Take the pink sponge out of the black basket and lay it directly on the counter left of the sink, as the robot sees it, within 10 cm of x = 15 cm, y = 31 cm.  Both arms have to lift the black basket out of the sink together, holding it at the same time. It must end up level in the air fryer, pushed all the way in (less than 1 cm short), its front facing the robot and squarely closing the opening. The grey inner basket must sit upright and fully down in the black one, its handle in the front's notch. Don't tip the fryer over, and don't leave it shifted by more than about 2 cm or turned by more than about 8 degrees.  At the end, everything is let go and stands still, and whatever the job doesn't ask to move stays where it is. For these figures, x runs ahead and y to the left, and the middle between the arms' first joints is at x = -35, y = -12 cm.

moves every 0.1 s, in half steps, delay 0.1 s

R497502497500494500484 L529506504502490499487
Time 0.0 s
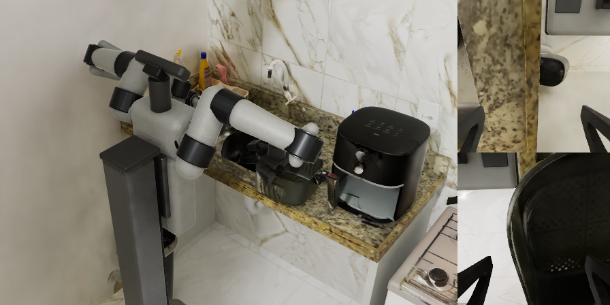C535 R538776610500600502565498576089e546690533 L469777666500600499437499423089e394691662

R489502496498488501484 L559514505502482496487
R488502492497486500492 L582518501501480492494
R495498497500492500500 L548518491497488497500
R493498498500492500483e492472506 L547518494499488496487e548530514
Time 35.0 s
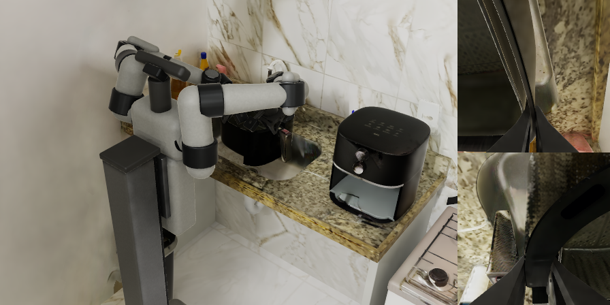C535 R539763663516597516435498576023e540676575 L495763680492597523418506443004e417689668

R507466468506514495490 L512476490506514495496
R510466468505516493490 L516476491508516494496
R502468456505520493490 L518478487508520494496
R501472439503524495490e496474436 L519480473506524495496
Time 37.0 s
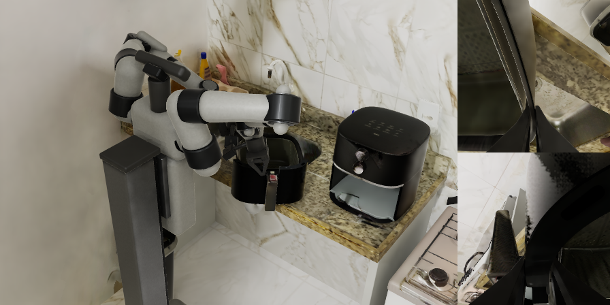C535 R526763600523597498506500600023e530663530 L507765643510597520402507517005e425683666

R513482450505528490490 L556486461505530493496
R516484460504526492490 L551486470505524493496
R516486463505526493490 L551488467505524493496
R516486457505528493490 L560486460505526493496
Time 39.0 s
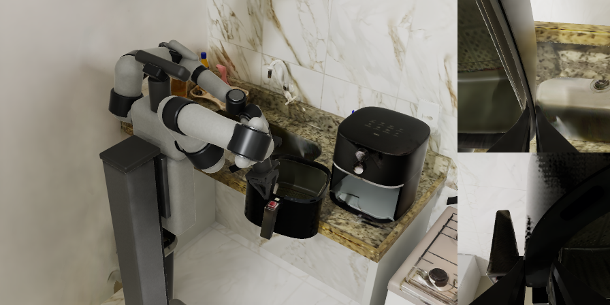C535 R529763571521597487553500585023e511668503 L533764618523596514421509561005e450689662

hold
hold
hold
R520500483500502500490 L523502481498504501496
R538500465500504500490 L546502461500506500496
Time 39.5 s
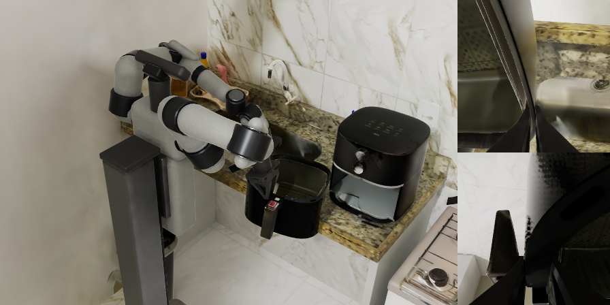C535 R530763571521597486553500585023e509669502 L533764618523596514422509561005e451689661

R548504454500510500490 L558502448499508498496
R541504450500510500490 L553504445497508500496
R541504447500508500490 L550504442498508501496
R541502447501508502490e448512479 L550502442498506501496
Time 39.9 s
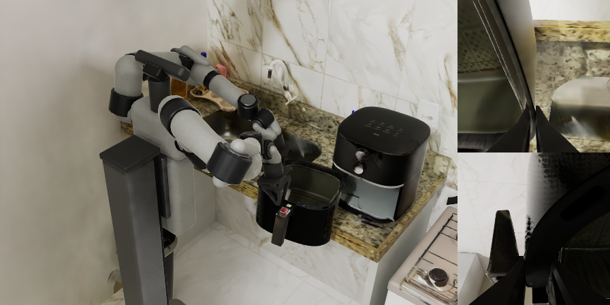C535 R539763562521597485556500583023e498676493 L544764609524596513424509565005e461692656

R543500448500506500490e461494491 L550500442497506500496
R541506447502506499490 L548502442498506501496
R531510450501506502490 L539506444500506503496
R521504469 L526504462
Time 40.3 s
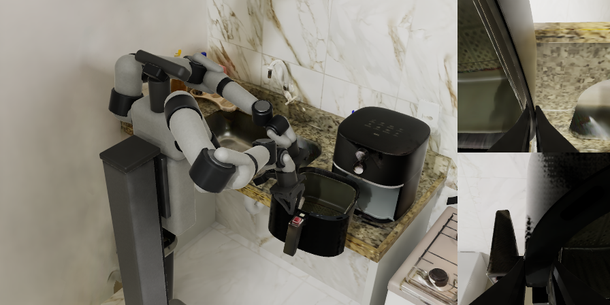C535 R546763553521597485559500581023e490678490 L553764600524596513426510567005e471694649

R518502477e495484504 L523502468
R519502479503502500490e497480505 L522502471498504501496
R518504477 L522502471
R510504484 L516502476
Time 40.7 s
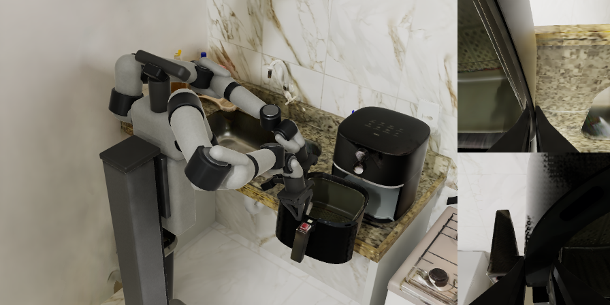C535 R552763546521596484561500579023e488676490 L559764593524596512428510569005e477696642

R510504487 L513504481
R509502492501502502490 L511502485
R506502495 L510502487
R506502495 L509502489497502500496
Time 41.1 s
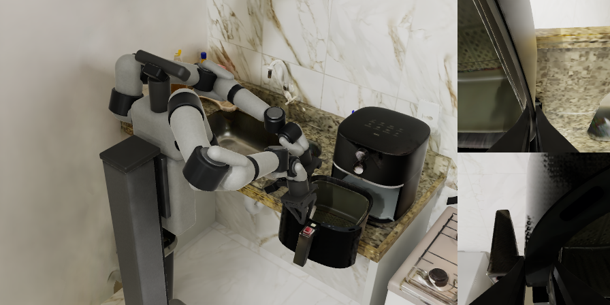C535 R553763543520597484562500579023e487676490 L562764589524596512428509569005e479696639

R508502494e504486505 L508502488
R508502494e504486505 L508500488
R506502495 L508500488e507492486
R503502497 L505502490e505492490
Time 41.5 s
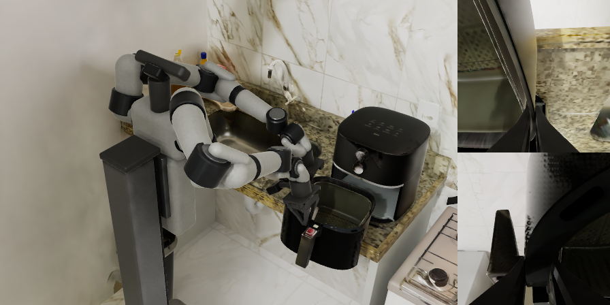C535 R555763542520597484562500579023e488675491 L563764588524596512429510569005e480697638

L503500495
R498504501 L500502494
R498504501 L502502496
R498504501 L502502496
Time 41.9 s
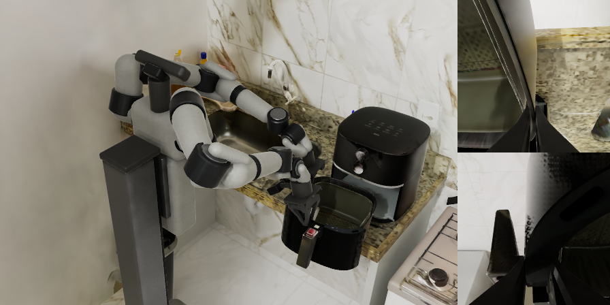C535 R555763541520597484562500578023e487675491 L564764588524596512429510569005e481696637

L500502497
hold
hold
hold
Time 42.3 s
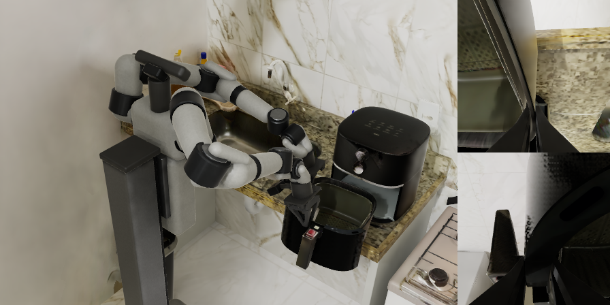C535 R555763541520597484562500578023e488674491 L564765587524596512429510570005e481696637

hold
R519498510502496499490 L514500507500498500496
R541496518500492497490 L529498515499494498496
R555492525498490494490 L536496524497490497496
R553490529497490497490 L536494524497492497496
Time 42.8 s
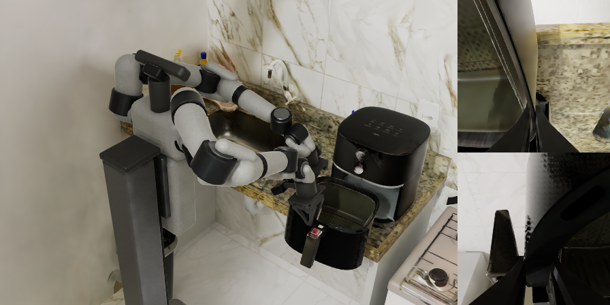C535 R560763543521597485560499580023e493673492 L567765589524596511427510568005e482696635

R543492532497494500490 L532496528500494500496
R540490532497496500490 L531494531500494500496
R524494522 L518496519
R518498519 L517498517
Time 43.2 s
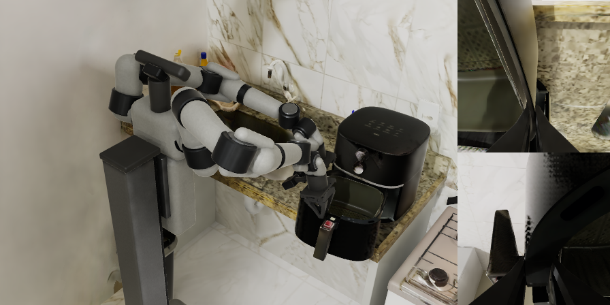C535 R567762548522597485557500582023e502670496 L573764595524596511424511564005e483696634

R518500519 L518500519
R521498519 L518498519
R520498517500498497490 L514498514
R514502514 L512500511
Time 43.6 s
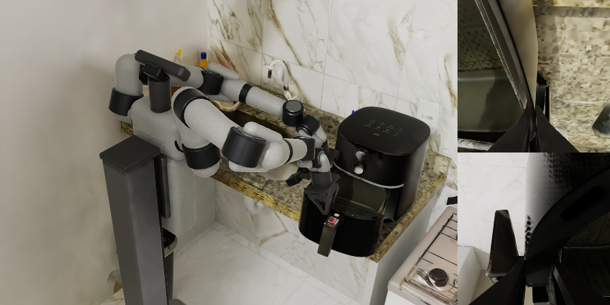C535 R571762552522596485556500583023e508669500 L576764599524596511424511564005e484696633

R516502513 L513500510
R513500510 L512500508
R510500505 L507500505
R507504502500500500490 L504502502503500500496
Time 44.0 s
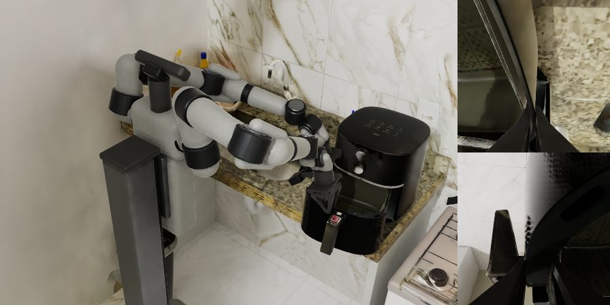C535 R573762555522596485556500583023e511668502 L578764601524596512424511564005e485696631

R506508500 L504504499
R504510499500500503490 L503508497503500503496
R503510497 L503508497
R503506497 L502506496501500502514
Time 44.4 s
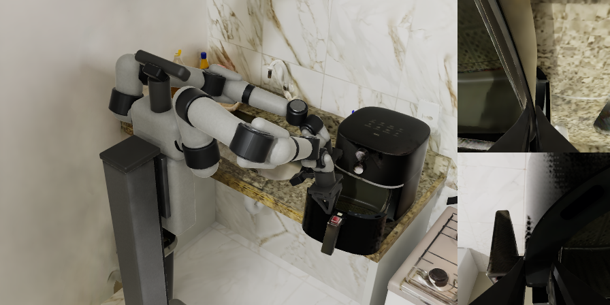C535 R574763555521597486556499583023e512668503 L579765602523596513424510564005e485696630

R500500500 L500500500500500500511
L500500500500500500508
L498500504
hold
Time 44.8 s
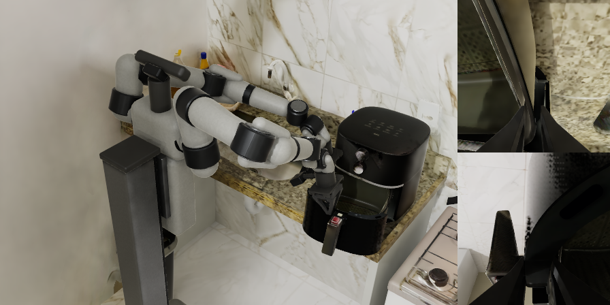C535 R574764555521597487556499583023e513668503 L579765602523596513424509564014e486696629

hold
hold
hold
hold
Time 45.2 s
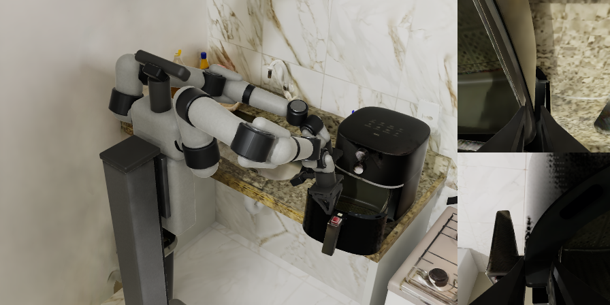C535 R574764555521597486556500583023e513668503 L579765602523596513424510564014e485696629

hold
hold
L497478500500502500500
L495454497500506500500
L496440498500506500500
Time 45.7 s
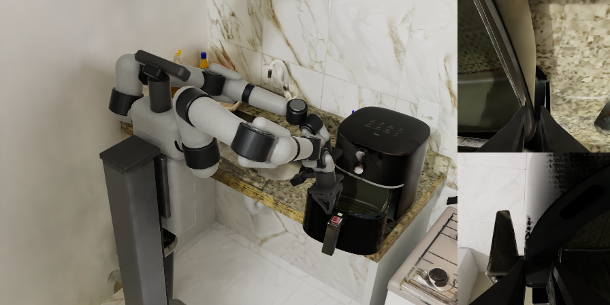C535 R574764555521597486556500583023e513668503 L578764601523596513424510565014e485696630

L494442500501508502500
R500498506504502499490 L476450518
R499494511506504498490 L459454535
R500490513506506498490 L459464545
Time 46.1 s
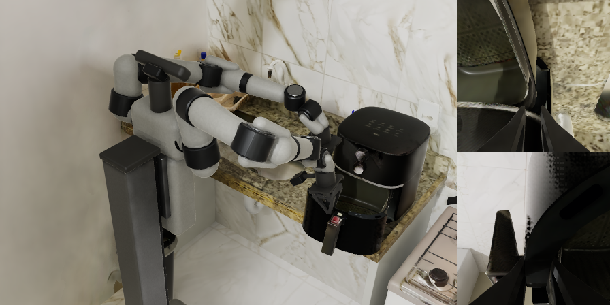C535 R574764555521597486557500582023e513668503 L575751601524596510429510569014e482690635

R501490517505506496490 L458482556
R502492524503508497490 L451496554
R501494526503508497490 L450502553
R500494528503506497490 L450504555e450478543
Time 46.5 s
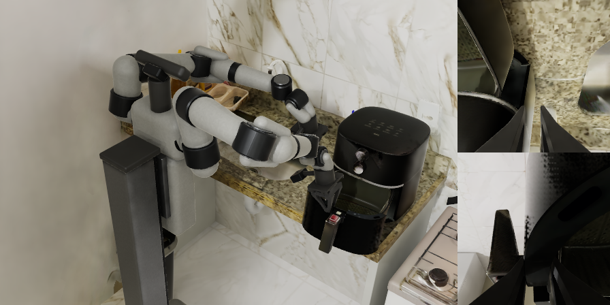C535 R574763557521597486562498578023e514668504 L566747610524597511428510569014e473687645

R499496527503508497490 L449502554e447476539
R501496526503508497490 L452500551
R499498527503506500490 L450500553
R499498527503506500490 L448502549
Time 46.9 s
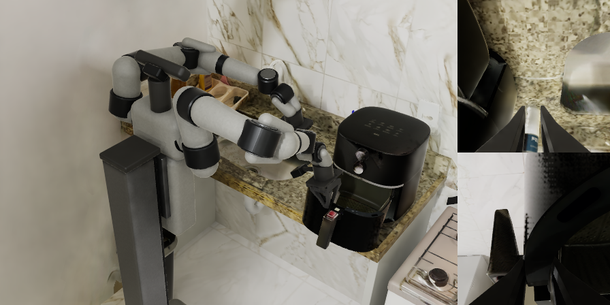C535 R573763561521597485567497574023e516667506 L557748618523597512428509569014e465684653

R499498524502506499490 L453504547
R499500517 L472502532
R499498508 L477502522
R500498506 L476500518
